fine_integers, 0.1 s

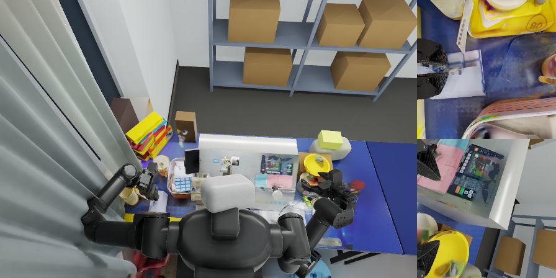R 386 -443 241, 77 30 -57, 38 -92 3, 92. L 301 380 67, 0 0 -100, -13 -99 0, 9. Camera -184 26 1398, 56 4 -83, 4 -100 -2
38632,-44341,24109,-25983,-5408,-13740,9240,30071,38047,6739,-31330,2066,31,884

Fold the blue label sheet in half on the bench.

38632,-44341,24109,-25983,-5408,-13740,9240,30315,38764,5475,-31307,2155,105,636
